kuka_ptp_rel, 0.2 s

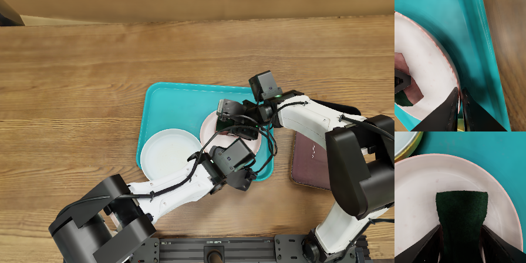R joints 18 112 63 -26 -25 -55, 345 -63 22, 10 48 -87, 97 -23 -2, 45. L joints -54 101 51 -21 -12 62, 231 -17 28, 34 -14 -93, -84 39 -37, 3. Camera 67 37 788, 33 1 -95, -2 -100 -2

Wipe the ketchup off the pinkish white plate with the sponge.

R: PTP_REL {A1 0.17, A2 -2.22, A3 -3.39, A4 1.64, A5 -0.05, A6 -0.24}
R: GRIP(40.1)
L: GRIP(0.0)
